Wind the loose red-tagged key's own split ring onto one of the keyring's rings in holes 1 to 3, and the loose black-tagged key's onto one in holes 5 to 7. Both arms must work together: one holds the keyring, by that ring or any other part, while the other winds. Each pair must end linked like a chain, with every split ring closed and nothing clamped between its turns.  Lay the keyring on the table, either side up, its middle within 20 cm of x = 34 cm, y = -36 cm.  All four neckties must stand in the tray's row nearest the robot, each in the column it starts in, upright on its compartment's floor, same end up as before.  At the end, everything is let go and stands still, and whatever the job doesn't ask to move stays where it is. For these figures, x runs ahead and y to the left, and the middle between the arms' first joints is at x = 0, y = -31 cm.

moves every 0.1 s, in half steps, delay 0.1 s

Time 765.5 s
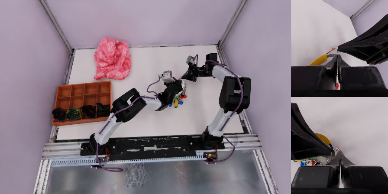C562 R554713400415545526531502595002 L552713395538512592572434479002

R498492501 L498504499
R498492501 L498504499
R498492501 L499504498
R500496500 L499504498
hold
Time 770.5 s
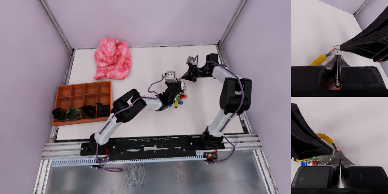C562 R554712399415545527530500595002 L552714395537514592583450474002

R513494494 L505496503507496531499
R512492492 L503498503509496529499
R512492492 L503498503509496529499
R511492495 L503500503507496523499
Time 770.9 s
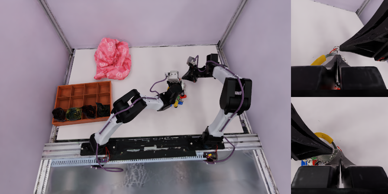C562 R554713398415545527530500595002 L552713395536514592587460472002

R511490495 L501502504503496518499
R509490495 L501506504500496515499
R508490498 L501510502500498513499
R506490498 L501510504500498513499
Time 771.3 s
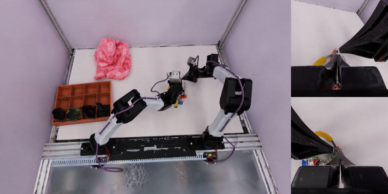C562 R555713398415545526530501595002 L553712395535514593589463472002

R504490499 L501510504500496513499
R501490498 L499510504499496511499
R500492500 L497510505500496506499
R498494501 L493514504
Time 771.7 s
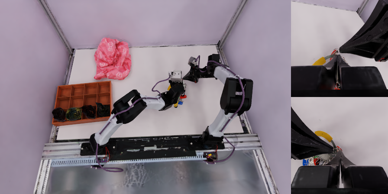C562 R556712397415544527531501595002 L554711394535515592590467471002

L493516504
L494516502
L496516501
L496514501
